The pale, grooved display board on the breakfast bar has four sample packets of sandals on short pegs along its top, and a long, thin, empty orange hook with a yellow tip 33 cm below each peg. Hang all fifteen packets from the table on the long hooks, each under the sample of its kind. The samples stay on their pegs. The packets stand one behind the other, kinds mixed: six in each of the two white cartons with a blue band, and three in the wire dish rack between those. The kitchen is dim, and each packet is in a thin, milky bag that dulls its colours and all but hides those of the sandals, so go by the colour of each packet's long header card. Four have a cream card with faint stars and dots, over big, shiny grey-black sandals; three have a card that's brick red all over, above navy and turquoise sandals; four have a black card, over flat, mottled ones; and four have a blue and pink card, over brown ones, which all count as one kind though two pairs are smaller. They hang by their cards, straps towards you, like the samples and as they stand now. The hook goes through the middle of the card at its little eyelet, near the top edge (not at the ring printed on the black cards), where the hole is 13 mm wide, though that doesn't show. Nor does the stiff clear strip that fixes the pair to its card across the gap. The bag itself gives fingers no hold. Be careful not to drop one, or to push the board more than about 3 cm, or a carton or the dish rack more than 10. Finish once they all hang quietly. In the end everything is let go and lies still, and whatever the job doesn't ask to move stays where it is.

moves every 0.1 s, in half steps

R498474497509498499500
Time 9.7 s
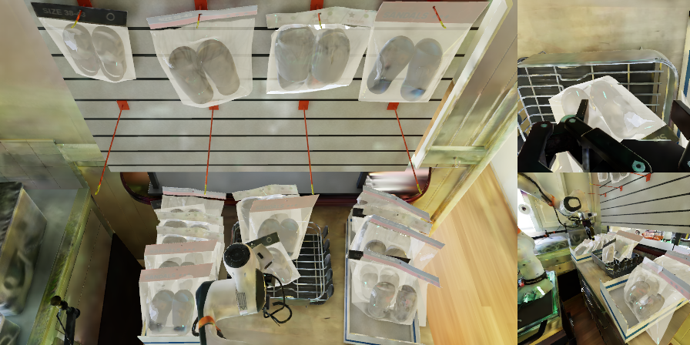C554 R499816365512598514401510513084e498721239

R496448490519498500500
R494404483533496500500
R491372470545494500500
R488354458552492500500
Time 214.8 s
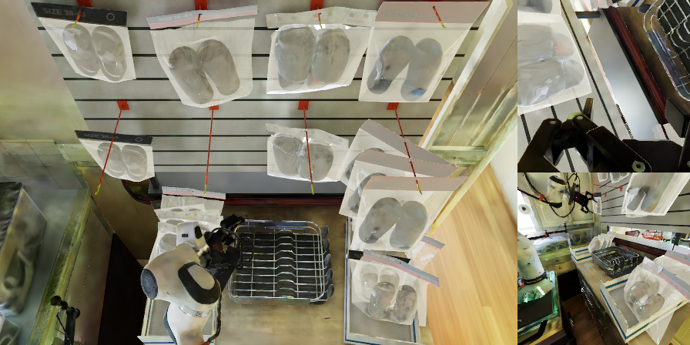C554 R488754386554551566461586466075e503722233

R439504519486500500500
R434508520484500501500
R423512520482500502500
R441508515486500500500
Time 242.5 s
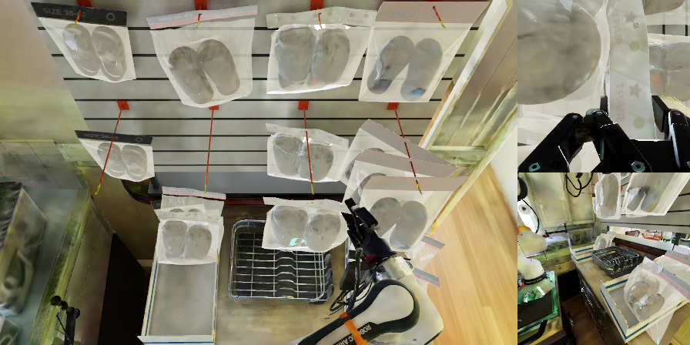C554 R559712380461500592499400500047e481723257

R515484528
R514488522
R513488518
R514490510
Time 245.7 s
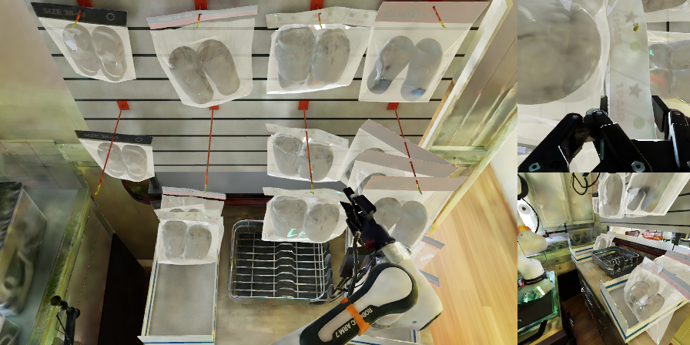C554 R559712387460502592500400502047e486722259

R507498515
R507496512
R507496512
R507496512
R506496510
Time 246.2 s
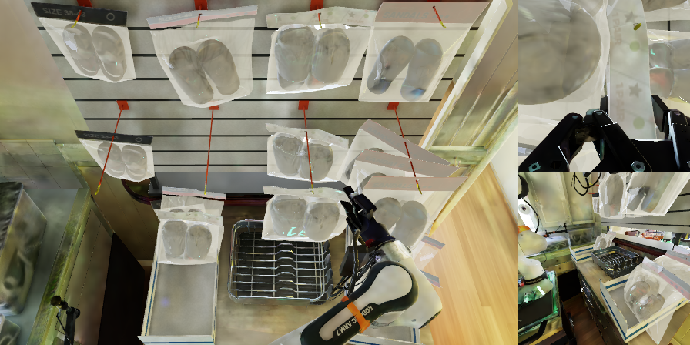C554 R559712388460502592500400502047e487721260

R506496506
R504496502
R501496502
hold
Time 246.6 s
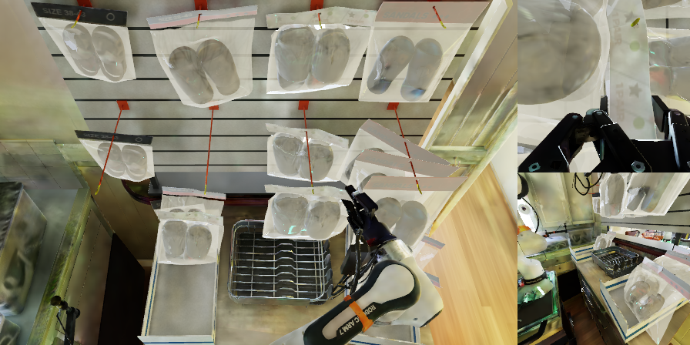C554 R560711389460501592501400501047e488721260

hold
hold
hold
hold
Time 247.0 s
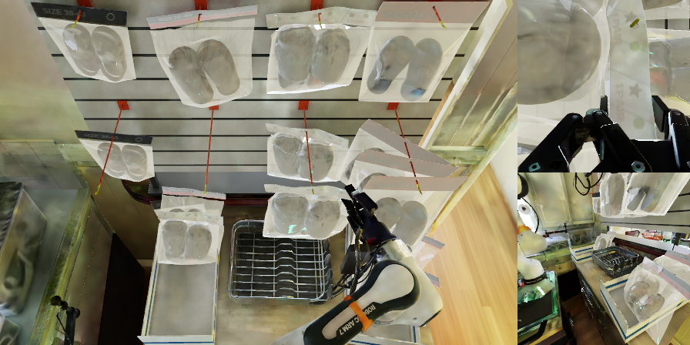C554 R560711389460500592500400500047e488721260

hold
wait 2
R500502512
R500502526500502500490
R498502553500512500490
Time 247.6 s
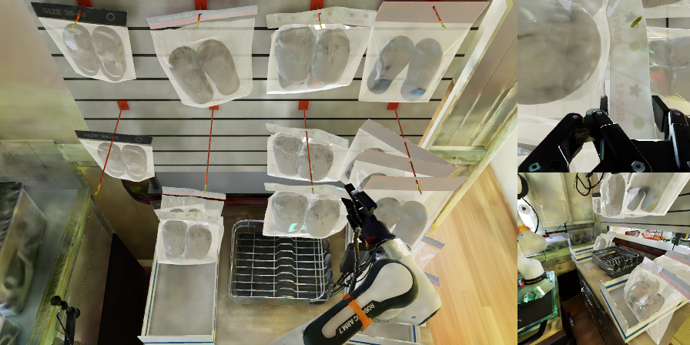C554 R560712391461500592500400500047e488721260

R497500575500522500490
R493498591500530500490
R491496591500532500490
R491494576499528498490
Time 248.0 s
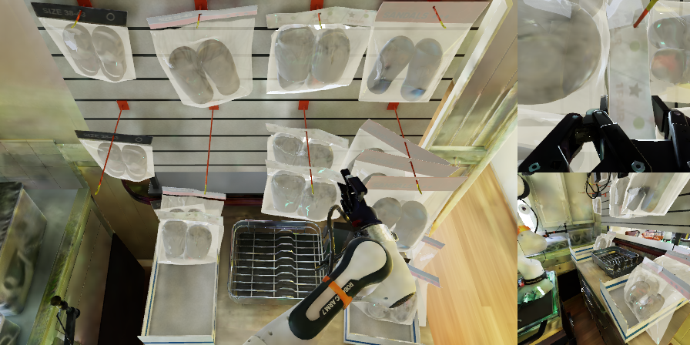C554 R559713405476500597501400500047e486722262

R496492561499522498490
R502490548501518497490
R503490543502514499490
R506492539502510499490
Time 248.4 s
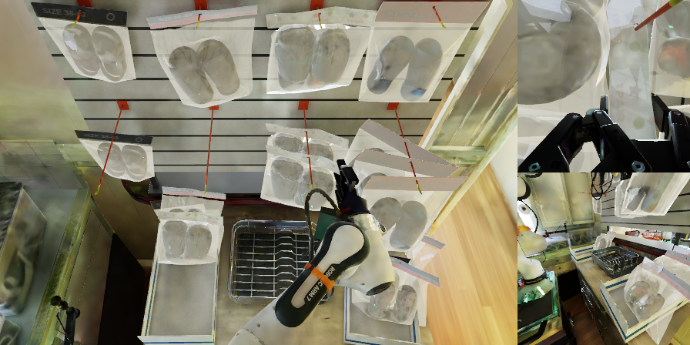C554 R558713412486501599501400501047e486722263

R505490530502508499490
R505490527
R506490525
R508488524
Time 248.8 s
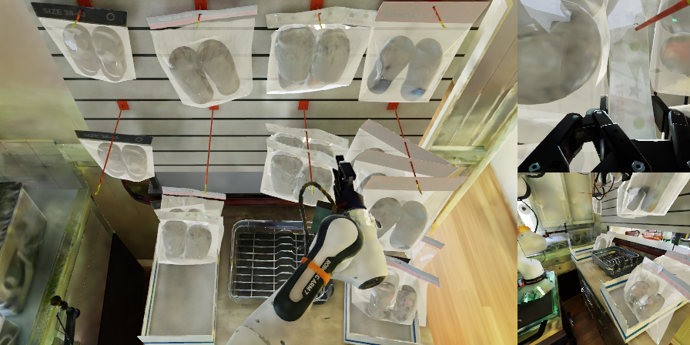C554 R558713416489500599501400501047e487722264

R508488524
R506488525
R508488521
R507488515
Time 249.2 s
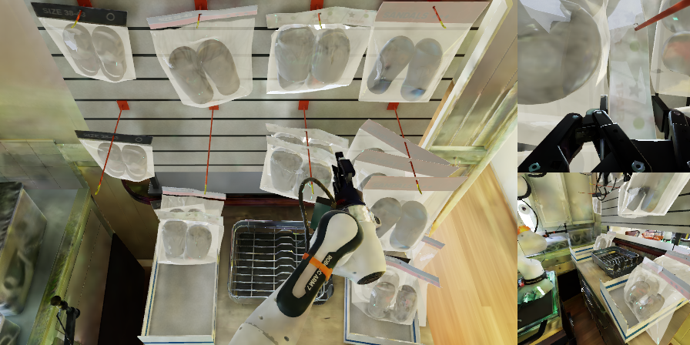C554 R558713418489500599502400500047e489722265

R508488509
R508490505
R507490503
R507490503
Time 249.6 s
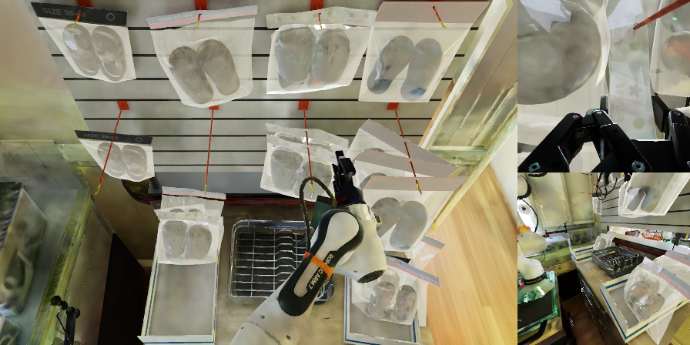C554 R558712419489500599502400500047e490722266

R506492501
R504496502
hold
hold
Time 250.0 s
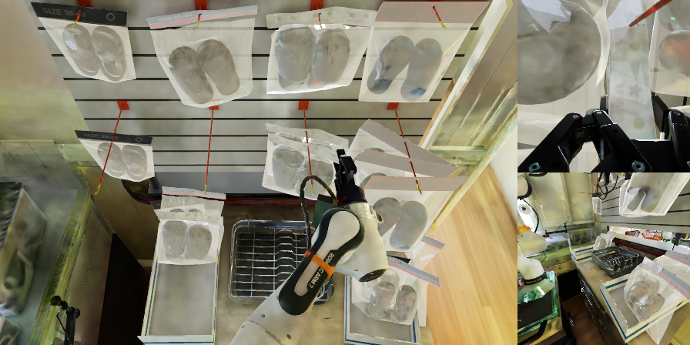C554 R559711419489499599500400499047e491722266

R500504500497500499524
R499502498499500498524
R499500498500500500524
R499504498498500501517
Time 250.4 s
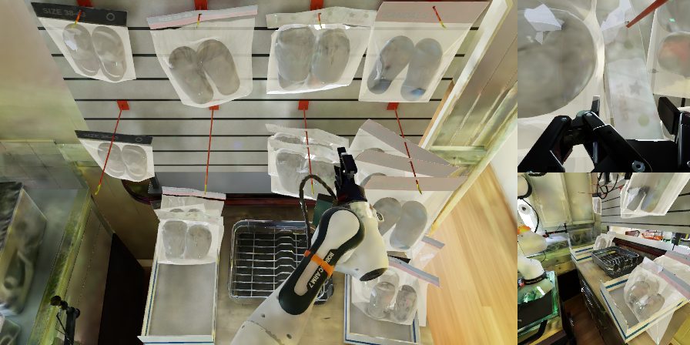C554 R559710419489499599499400499066e491722267

R502510499498500501508
R502512499
R499510498
R499510498
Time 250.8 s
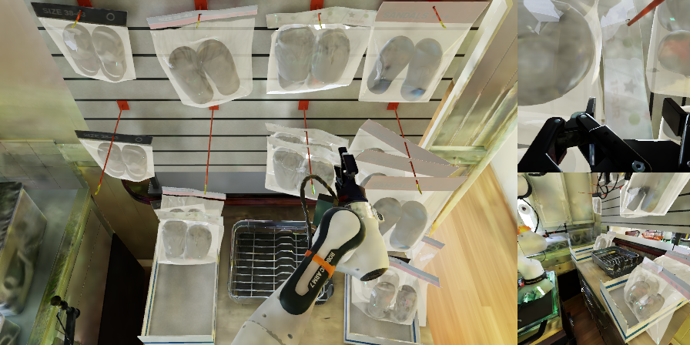C554 R559711420489499599500400499070e491722267

R497508499
R496508498
R496506498
R496504498
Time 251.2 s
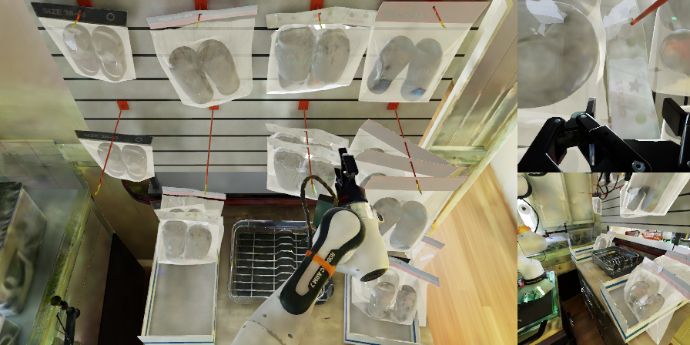C554 R559711420489500599500400500070e491722266

R497502480
R498500463
R499504434
R499508411
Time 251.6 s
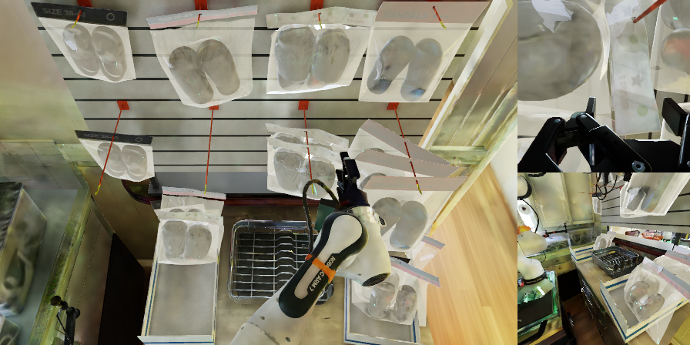C554 R561713415489501599499400501070e488722265

R494508414
R488514409
R482520407
R481526401
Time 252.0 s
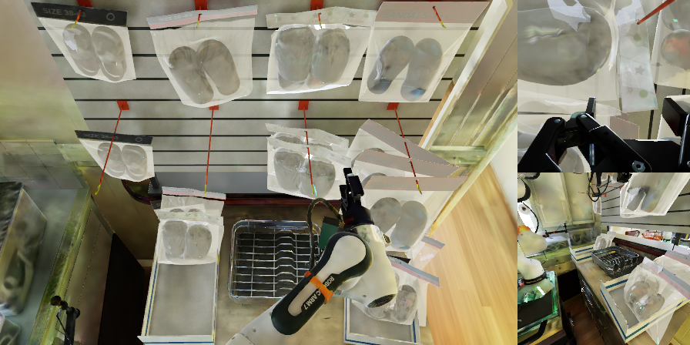C554 R562716404489502599498400502070e480723261

R482518422505500504500
R476524423503498505500
R470532422
R469534425500496504500
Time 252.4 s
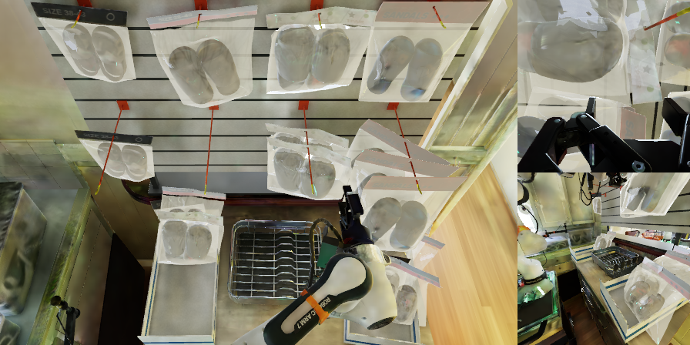C554 R561722393489503599500400503070e473725257

R461546434496494505500
R450558446492492505500
R451554460492492505500
R444558478488492507500
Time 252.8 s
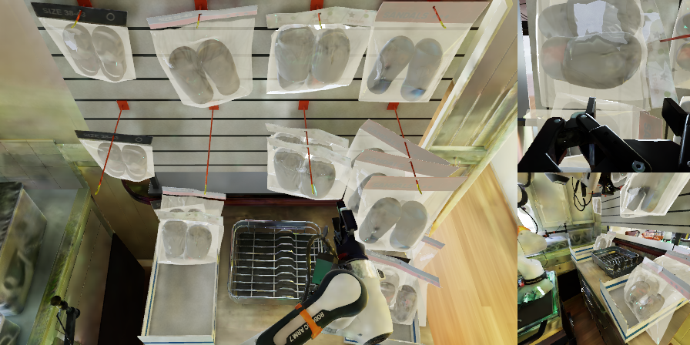C554 R556730387487508599501400508070e467728254

R441562492484490508500
R436566503480490510500
R431570510479488508500
R430570516478488509500
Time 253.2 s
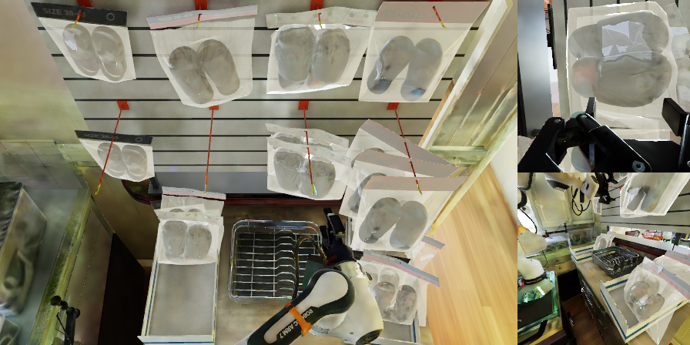C554 R548741388482517597504402518070e464729253

R428570517476488508500
R445546511483492506500
R443544510484492505500
R437546509483490503500
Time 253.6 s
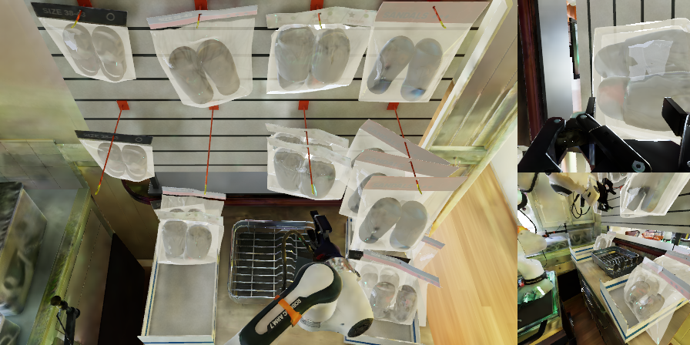C554 R540751390477527594505404529070e463730253

R426554511479488504500
R439538508483492503500
R436536507482490502500
R429538507481490500500
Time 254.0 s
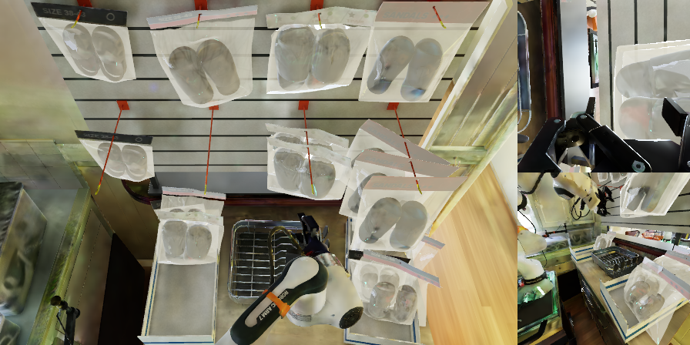C554 R532759392472536589504408539070e462730253

R417544507478488499500
R432532505484490501500
R428530502485490498500
R423530501483490496500
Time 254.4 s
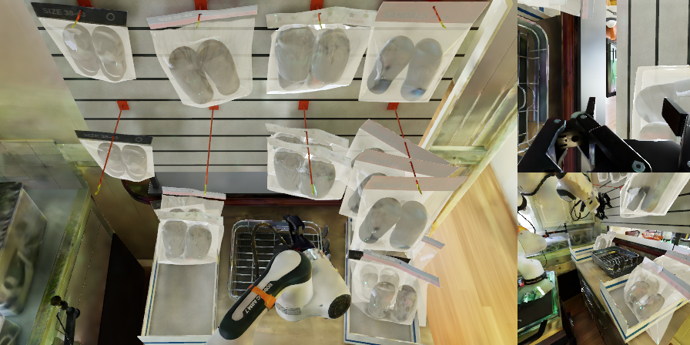C554 R522766394469545584501412547070e460732252

R411534501481488496500
R427524501483490496500
R425518500485490495500
R417516500484490493500
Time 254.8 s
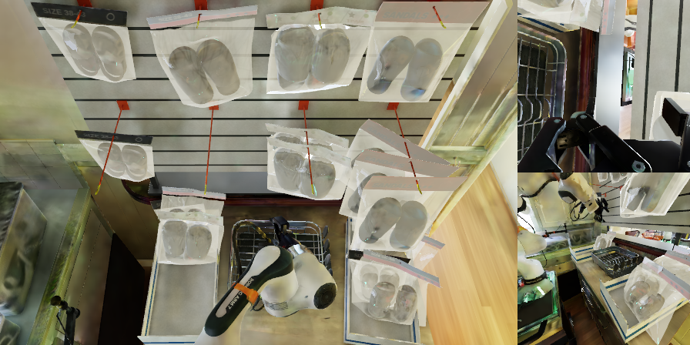C554 R512772394466553578495417555070e457733251

R404516501480488491500
R421508502486490492500
R418502501487490491500
R413502500486488490500
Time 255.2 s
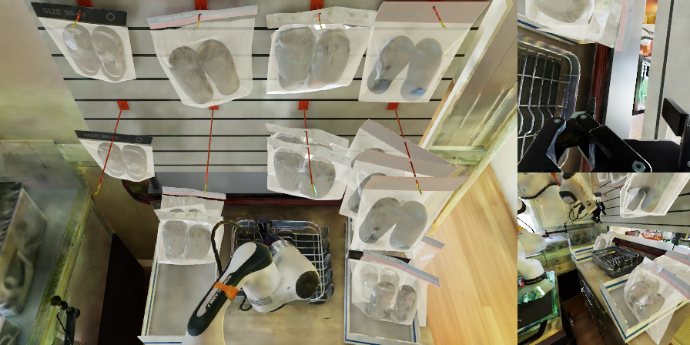C554 R501775394466561571488422562070e454736249

R401502500485486488500
R420498500489488490500
R416494498490488487500
R412494496490488487500
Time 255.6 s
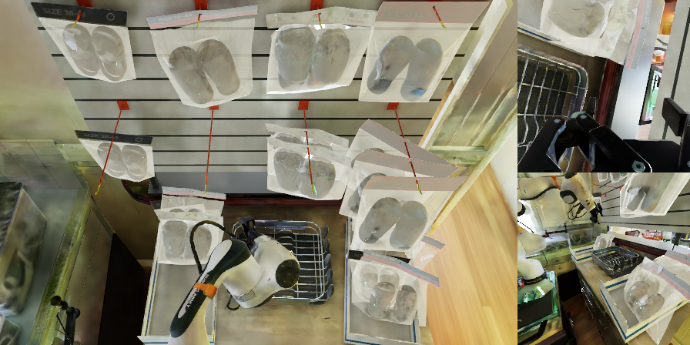C554 R490777394466568565480427566070e451738248

R405492496489488486500
R418490497491490489500
R424488496493492488500
R434488496494492490500
